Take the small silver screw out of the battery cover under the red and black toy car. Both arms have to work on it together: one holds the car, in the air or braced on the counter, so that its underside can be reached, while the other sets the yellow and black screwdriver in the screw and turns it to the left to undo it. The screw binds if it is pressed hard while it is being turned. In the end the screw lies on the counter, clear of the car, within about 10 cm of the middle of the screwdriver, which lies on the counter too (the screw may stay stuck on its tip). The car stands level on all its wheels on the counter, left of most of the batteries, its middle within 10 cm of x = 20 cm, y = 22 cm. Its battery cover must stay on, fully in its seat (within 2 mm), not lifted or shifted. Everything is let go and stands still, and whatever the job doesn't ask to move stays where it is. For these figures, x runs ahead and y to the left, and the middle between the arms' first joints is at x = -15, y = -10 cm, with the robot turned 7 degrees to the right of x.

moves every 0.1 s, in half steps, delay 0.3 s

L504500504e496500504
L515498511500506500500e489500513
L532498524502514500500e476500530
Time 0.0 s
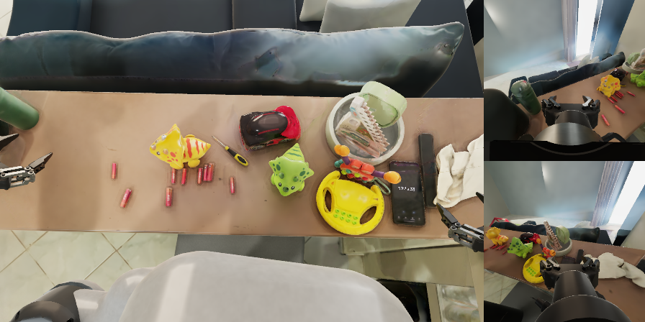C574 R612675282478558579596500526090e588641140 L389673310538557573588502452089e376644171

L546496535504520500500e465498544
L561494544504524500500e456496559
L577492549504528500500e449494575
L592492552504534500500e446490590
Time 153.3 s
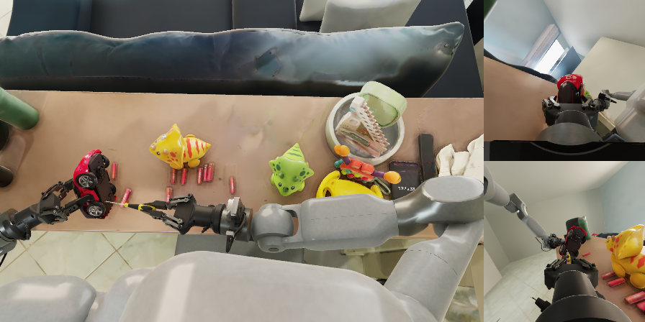C574 R441698279402515515519523595015e603659271 L410698293586499551539438432087e353614222

L500504498
L500504498
L500504498
L500504496
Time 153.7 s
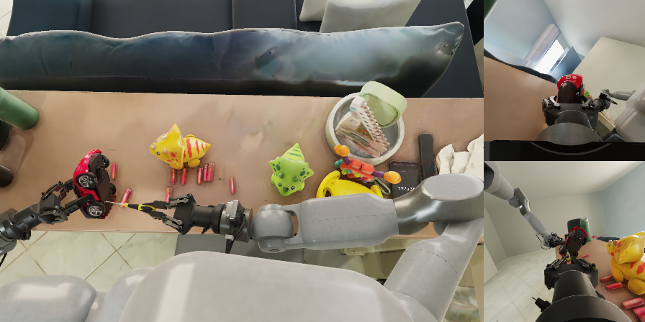C574 R441698279402516515518516597015e602658272 L410698293586499551539438432087e353614222

L500504496
L500504498
R500500500508500499490 L500504498
R498502500516498499490 L500504498
R498502500518498497490 L500504498
R500500502520498497490 L500504498
R500500500512498497490 L502504498
L502504498
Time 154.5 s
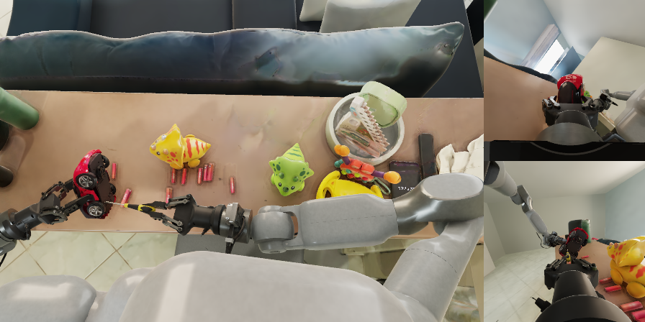C574 R441698279402515516517509598015e602658272 L410698292586499551539438432087e353614222

L502504498
L502504498
L502504498
L502504498
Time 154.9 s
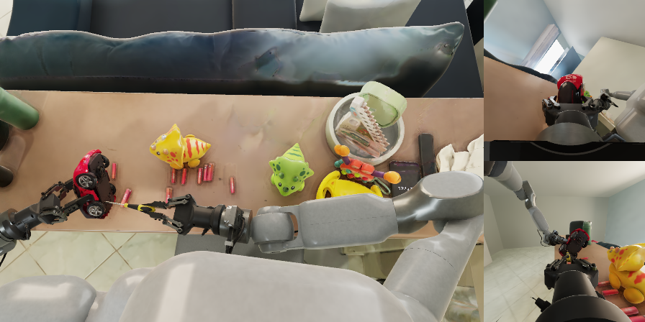C574 R441698279403516516516502599015e602657273 L410698292586499551539438433087e353614222

L502504498
L502504498
R500500500508498499490 L502504498
R500500500516498497490 L502504498
R500500502520498497490 L502504498
R500498502520498497490 L502504498
R500498502512498497490 L502504498
L500504498
L500504498
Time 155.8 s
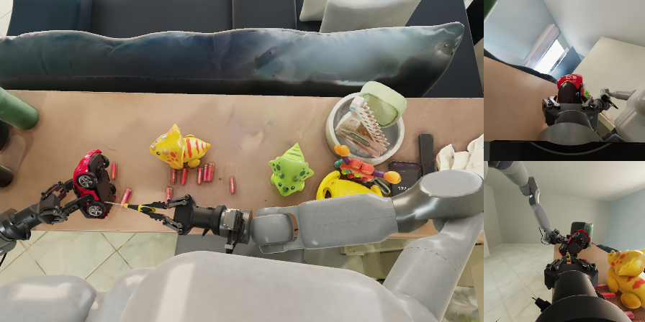C574 R441698279403516516515491599015e602657273 L410698292586499551539438433087e353614222

L502504498
L502504498
L502504498
L500504498
L500504498
R498500500508500499490 L502504498
R498500500516498497490 L502504498
R498500500520498497490 L502504498
R498498500520498497490 L502504498
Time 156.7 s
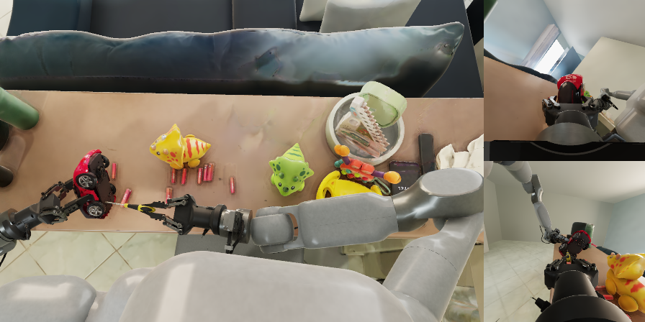C574 R441698279403516516514487598015e601656274 L410698292586499551539438433087e353614222

R498498500512498499490 L502504498
L502504498
L502504498
L502504498
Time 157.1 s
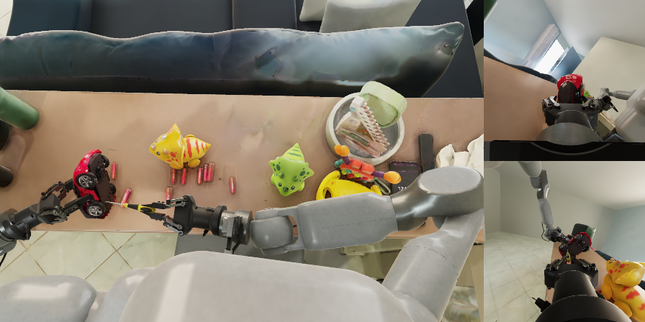C574 R441698279403516517512474596014e601655275 L410698293586499551539438433087e353614222

L502504498
L502504498
L502504498
L502504498
R500498500508498499490 L502504498
R500500498516498497490 L502504498
R498500500520498497490 L502504498
R498500498520496497490 L502504498
R498500500512498497490 L502504498
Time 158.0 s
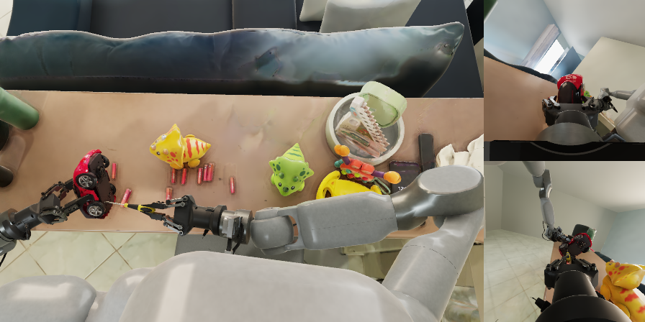C574 R441698279403516517511470595014e601655275 L410698293586499551539438433087e353614222

L502504498
L502504498
L502504498
L502504498
